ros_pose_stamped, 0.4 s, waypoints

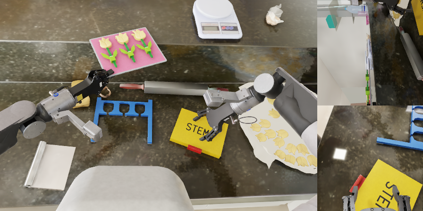R 414 -226 93, -9 61 -79, 99 14 -1, 69. L 521 68 242, 64 -77 0, 0 0 -100, 3. Camera -7 11 846, 56 -11 -82, -6 -99 9
right_pose: {position: {x: 0.4142, y: -0.2255, z: 0.0929}, orientation: {x: -0.620, y: -0.713, z: -0.212, w: 0.249}}
right_gripper: {position: 0.0694}
left_pose: {position: {x: 0.5214, y: 0.0684, z: 0.2423}, orientation: {x: -0.240, y: 0.667, z: -0.664, w: 0.240}}
left_gripper: {position: 0.0033}

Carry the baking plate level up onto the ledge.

right_pose: {position: {x: 0.4143, y: -0.2255, z: 0.0929}, orientation: {x: -0.620, y: -0.713, z: -0.212, w: 0.250}}
right_gripper: {position: 0.0704}
left_pose: {position: {x: 0.6147, y: 0.0653, z: 0.2442}, orientation: {x: -0.358, y: 0.611, z: -0.610, w: 0.356}}
left_gripper: {position: 0.0003}
